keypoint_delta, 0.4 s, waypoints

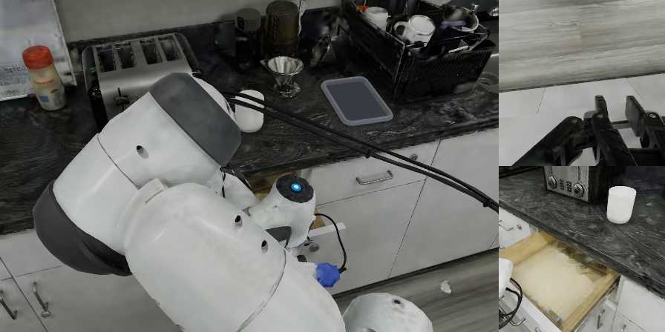R 54 905 569, -8 100 6, -98 -6 -19, 26. Camera 773, 0 68 73, 100 0 0

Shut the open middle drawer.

R473505597490499521482495519
